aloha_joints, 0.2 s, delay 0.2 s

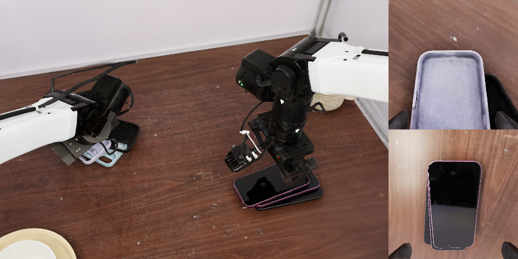R joints 30 98 74 -67 -1 -69, 261 -247 96, -1 -1 -100, 99 17 -1, 93. L joints -41 138 109 -40 -38 -70, 472 135 36, 61 29 -74, 55 -82 13, 93. Camera -124 2 705, 63 -14 -76, -22 -98 0
[-0.709, 2.412, 1.897, -0.700, -0.665, -1.222, 1.00, 0.526, 1.713, 1.299, -1.171, -0.009, -1.213, 1.00]

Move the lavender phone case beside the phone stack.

[-0.710, 2.413, 1.916, -0.725, -0.668, -1.233, 0.64, 0.589, 1.831, 1.270, -1.093, 0.027, -1.129, 1.00]
